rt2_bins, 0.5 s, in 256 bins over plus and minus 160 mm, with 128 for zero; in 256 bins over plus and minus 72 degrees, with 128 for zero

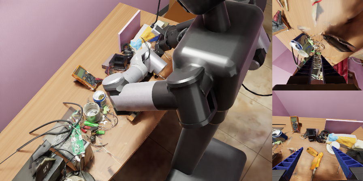R 338 -225 179, 80 11 -58, 14 -99 0, 103. L 314 88 112, 32 35 -88, -94 5 -32, 28. Camera -73 654 1218, 27 -49 -83, -88 -48 0

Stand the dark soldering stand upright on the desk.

0 128 128 128 128 128 128 0 143 87 125 148 93 72 211
